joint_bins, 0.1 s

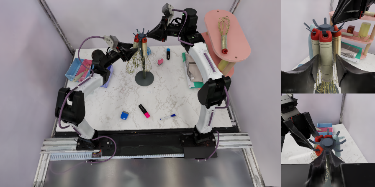R joints 14 111 117 -11 -62 -4, 453 -38 415, 23 97 -2, 97 -23 -1, 6. L joints -18 95 64 51 39 -13, 430 49 353, 51 -82 26, -85 -52 1, 37. Camera -182 3 956, 48 2 -88, -2 -100 -3

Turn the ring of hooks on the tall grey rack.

128 128 128 128 128 128 7 128 128 128 127 127 129 119
